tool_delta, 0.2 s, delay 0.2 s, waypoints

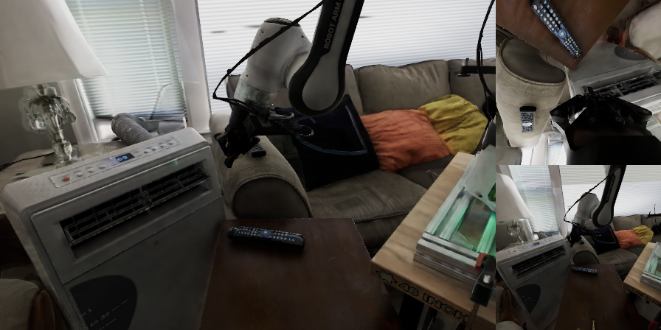R -66 303 640, -39 91 13, -77 -24 -60, 0. Camera 524, -2 44 90, 100 6 0

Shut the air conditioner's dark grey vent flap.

R516530508494493498500
